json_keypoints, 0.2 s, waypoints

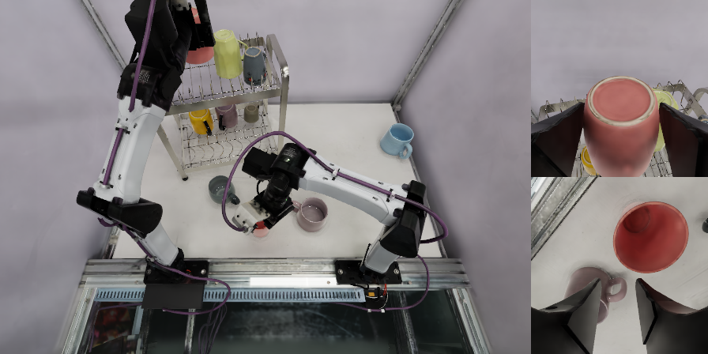R 134 -4 182, -23 27 -93, 70 71 3, 37. L 479 189 533, 100 -1 6, -1 -100 0, 75. Camera -125 2 848, 50 2 -87, 0 -100 -2
{"right": {"points": [161.9, -36.5, 294.1, 114.3, -24.1, 181.0, 154.5, 16.4, 183.0]}, "left": {"points": [358.7, 190.3, 525.5, 478.1, 141.5, 532.5, 478.9, 237.0, 532.6]}}

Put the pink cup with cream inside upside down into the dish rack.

{"right": {"points": [158.8, -34.5, 292.2, 111.0, -22.1, 179.0, 152.1, 19.3, 181.3]}, "left": {"points": [360.9, 189.6, 519.4, 480.6, 161.4, 524.5, 481.0, 215.6, 524.8]}}
